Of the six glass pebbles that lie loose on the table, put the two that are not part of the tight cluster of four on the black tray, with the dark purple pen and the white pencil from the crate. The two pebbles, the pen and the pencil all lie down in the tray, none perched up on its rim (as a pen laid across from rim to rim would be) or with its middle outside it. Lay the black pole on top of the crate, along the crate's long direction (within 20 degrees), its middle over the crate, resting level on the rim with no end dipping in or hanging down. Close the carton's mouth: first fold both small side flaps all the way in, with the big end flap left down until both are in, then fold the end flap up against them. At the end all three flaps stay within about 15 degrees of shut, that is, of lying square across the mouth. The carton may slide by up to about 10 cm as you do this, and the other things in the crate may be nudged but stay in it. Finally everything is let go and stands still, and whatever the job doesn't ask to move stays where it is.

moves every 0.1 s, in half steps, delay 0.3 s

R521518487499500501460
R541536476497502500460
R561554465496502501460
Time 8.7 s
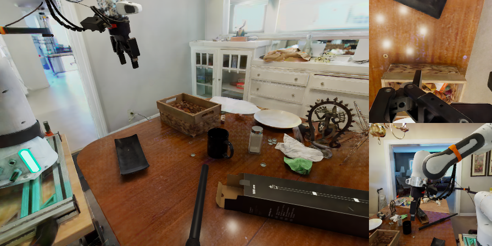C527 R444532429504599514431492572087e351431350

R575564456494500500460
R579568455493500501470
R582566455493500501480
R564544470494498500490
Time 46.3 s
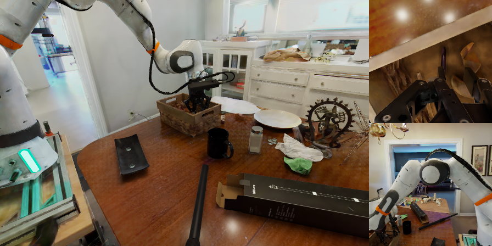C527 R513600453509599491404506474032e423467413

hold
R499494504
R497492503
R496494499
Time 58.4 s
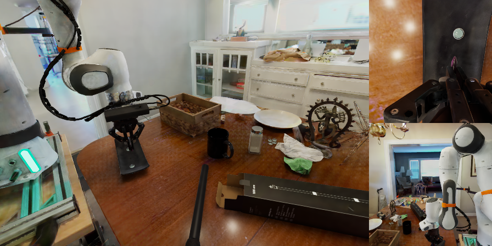C527 R441601392503600492408500461007e400435383

R527532496
R527532496
R525530497
R525526497
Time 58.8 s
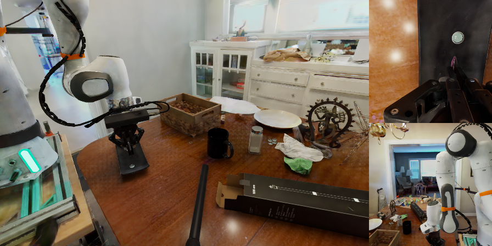C527 R441605391503600491408499461007e405438387

R525520500
R525516500
R525512503
R525510503
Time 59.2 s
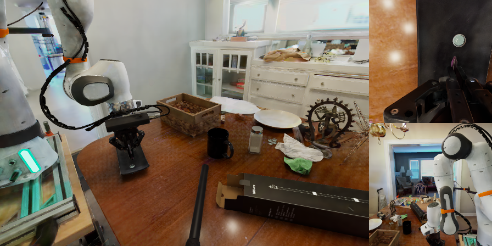C527 R441608390503600491408499460007e408440389

R524510501
R521510501
R513508501
R504506501
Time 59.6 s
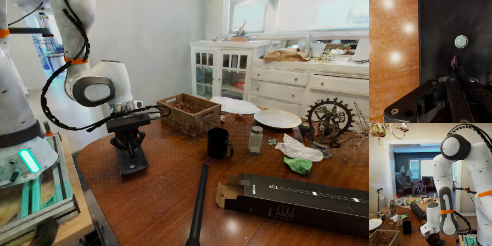C527 R443608390504599491408500461007e409441390

hold
hold
hold
R500496500
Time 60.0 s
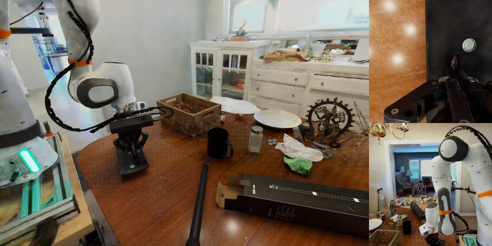C527 R444609390504599490407500462007e411442391

R500496500
R500496500
R500496500
R500496500
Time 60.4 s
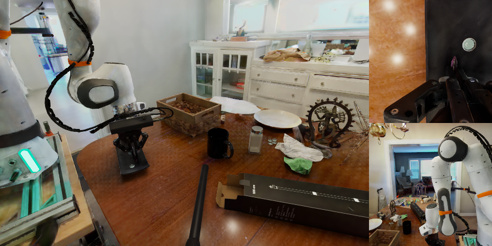C527 R444609390504599490407500462007e411442391

R500496500
R500496500
R500496500
R500496500
R500496500
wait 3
R497500497
R497500497
R494452500499498501525
R494406506499498501525
R497366523499498501523
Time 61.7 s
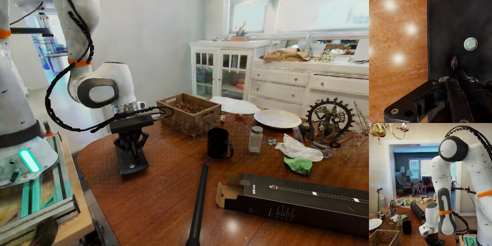C527 R445609391504599491407500462007e409441389

R499340544501500501513
R506346576504500504500
R514362596504500507500
R523404605504500510500
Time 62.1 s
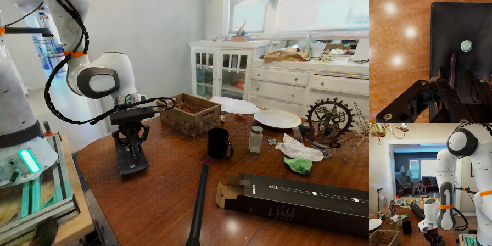C527 R447597391504599488408499461032e398434381

R530442606503500511500
R534474602500496511500
R527496575497496511500
R532508575494494511500
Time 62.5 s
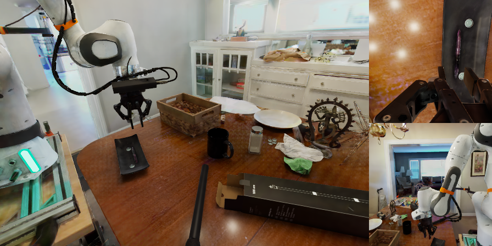C527 R450578404502600491407499463032e383428369

R538514578496494513500
R544514592496494513500
R537516576494494511500
R537518582494494511500
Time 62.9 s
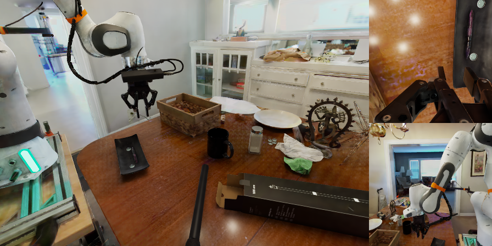C527 R454575415499600492407496463032e385429373

R538520589496494513500
R542518599497494514500
R535518583497494511500
R534520588497494511500
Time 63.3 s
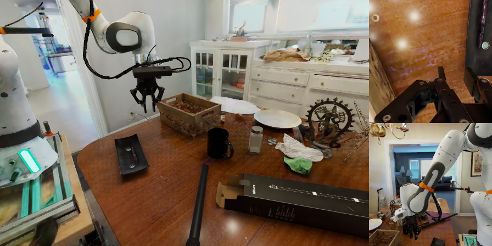C527 R459575424496600491407493463032e389431381

R534522593497494511500
R537520605497494514500
R530522589499494513500
R531524593499494513500
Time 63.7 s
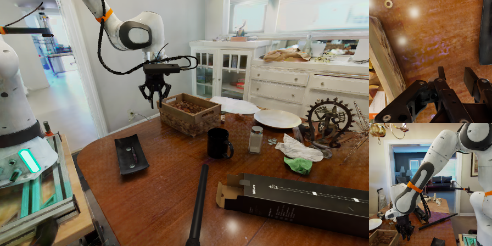C527 R465574434494599491408491463032e393434389

R532526598500494514500
R535524606500494514500
R528526591500494514500
R530528595500494514500
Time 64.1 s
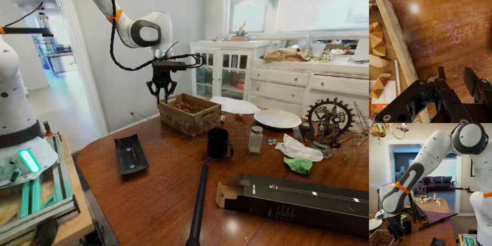C527 R470574445491599490408488462032e397438397

R531530599500494514500
R535530609501494516500
R527530595503494514500
R524546598503494514500
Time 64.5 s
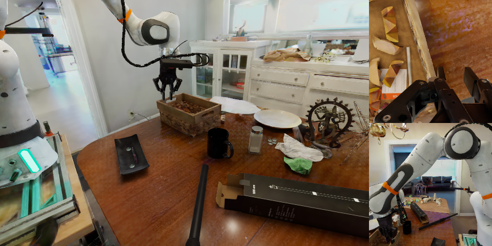C527 R476573455488599489409485462032e402443404

R521558600501494516500
R521568609501494516500
R513564592503494514500
R506584579503494514500
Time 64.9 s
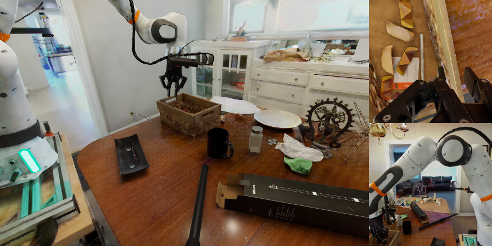C527 R481574465485598489409482462032e407450410

R494600568503496514500
R489610562503496514500
R484596555503496511500
R482590547504496510500
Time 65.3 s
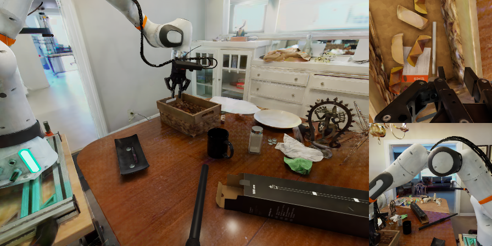C527 R484581473483598489410480461032e412459416

R480582540506496508500
R479576535507496507500
R480570534507496504500
R480566534507496504500
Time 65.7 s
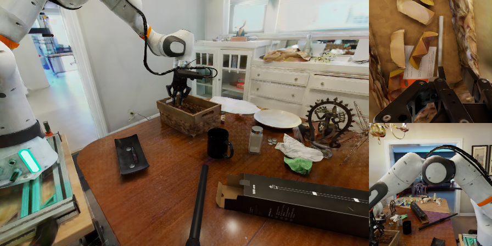C527 R483591475480597487411477461032e415465420

R480560534508496506500e517536511
R479556533508496506500e517534511
R482554530506498506500
R483552525506496506500
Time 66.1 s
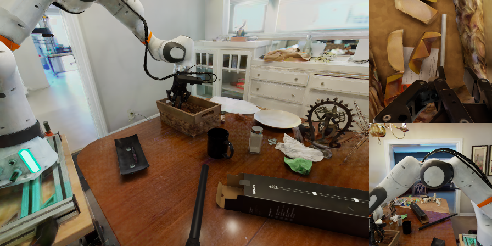C527 R482596475480597487411477461032e416468421

R482554527504496504500
R483550528506496503500
R483544528506496503500
R483540528506496503500
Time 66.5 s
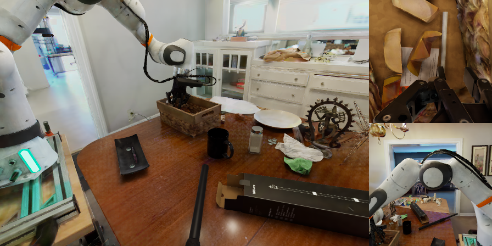C527 R482599475479597488411476461032e417469421

R484536527506496503500
R484534527504496504500
R483534525504496504500
R487532524504496504500
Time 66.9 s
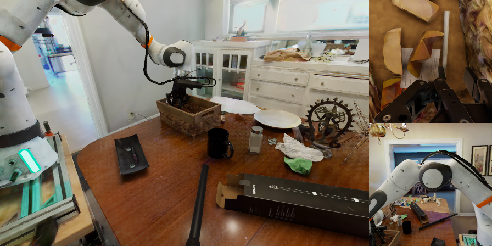C527 R482600476479597488411476461032e417470421

R491524520
R499512513
R503502506
R503494503
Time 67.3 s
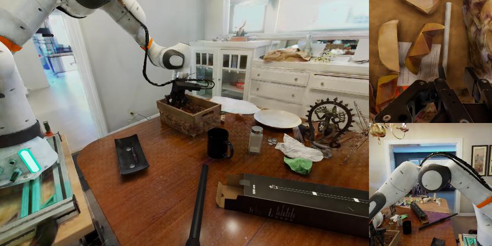C527 R479604478478597489412475460032e418472422

R501492499
R499494496
R497496494
R496496493
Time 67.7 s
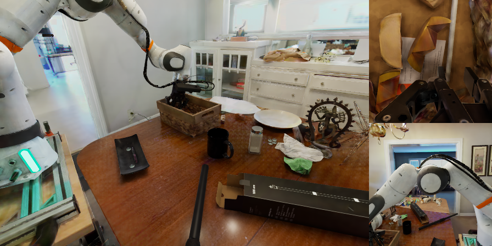C527 R480605480478597490412476459032e418474423

R494496494
R494496494
R494496494
R494496494
R494496494
R494496494
R496496496
R497496497
R497496497
R497496500
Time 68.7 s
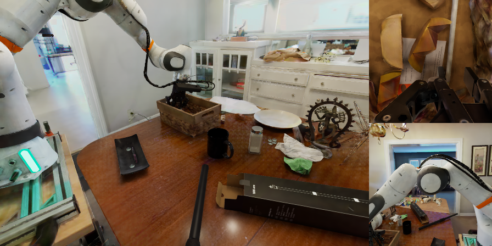C527 R480605479478597489412475459032e418474423

R497498500
hold
hold
hold
hold
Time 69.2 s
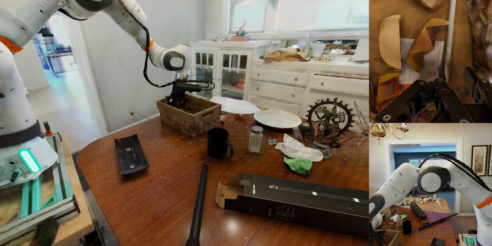C527 R480604479478597489412475459032e418473423

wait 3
R503506500501500499492
R503512500501500499492
R503516500501500499494
R501520501
R503524503
R504526504
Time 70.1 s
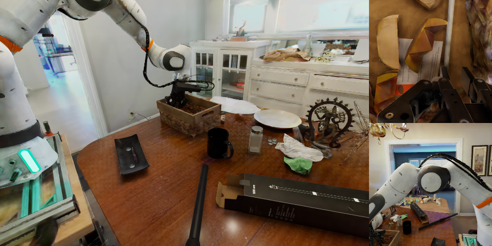C527 R479605478477597489412475459023e418473423

R506530506
R506534508
R507534510
R507534510
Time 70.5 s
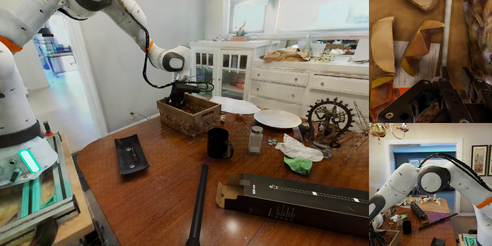C527 R478606477477597488412474459023e418473423

R507534510
R507532510
R507530510
R508526511
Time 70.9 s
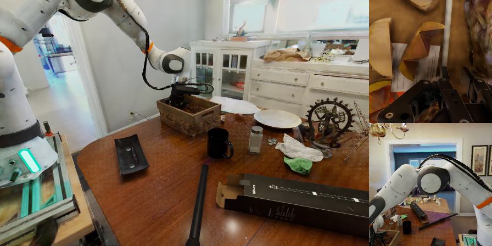C527 R478608477477597488412474459023e418474423

R508522511
R508520514
R508518514
R508518514
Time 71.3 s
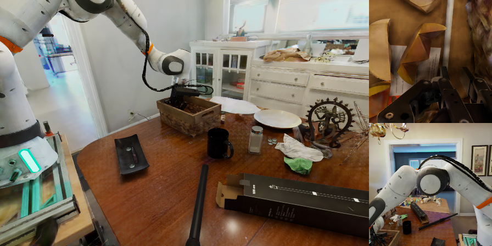C527 R478609477477597488412474459023e418475423

R507516510
R506512508
R504508507
R504506507
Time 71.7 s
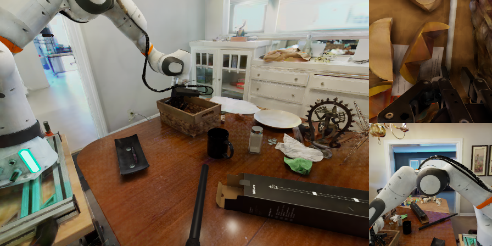C527 R478611478478597489412475459023e418475424

R506506506500500500477
R504506504500500500477
R503506503500502500480
R499504499499502501490
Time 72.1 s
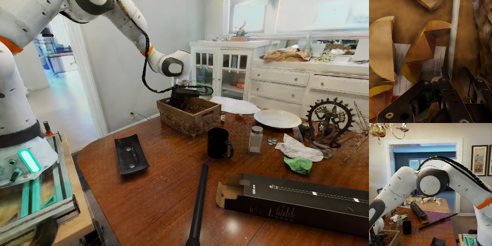C527 R478611478478597490412476459021e418476424

R497502497499502501495
R497502497499502501495
R497502497499502501495
R497502497
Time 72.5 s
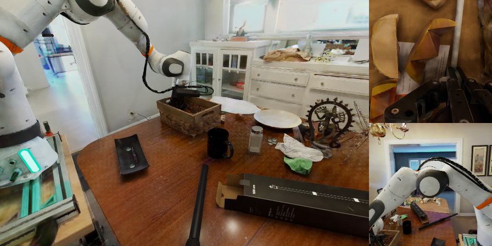C527 R479611479479597490412477459006e418475424

R497502497
R497502497
R497502497
R497502497
R497502497
R497502497
R497502497
R497502497
R497502497
R497502497
R497502497
R501454499
R503408500
R506360500
R503322494
R499350484
R489348466
R477352449493502499495
R459380422493502499495
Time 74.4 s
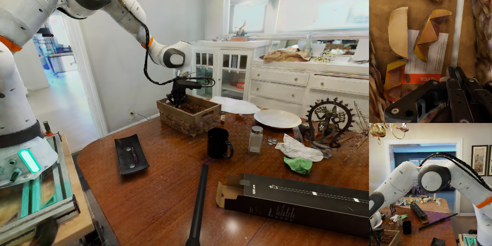C527 R482595483479597493412478458006e417470421

R444400401493502496495
R429422384493502496495
R438444404493502496495
R435468404496502493495
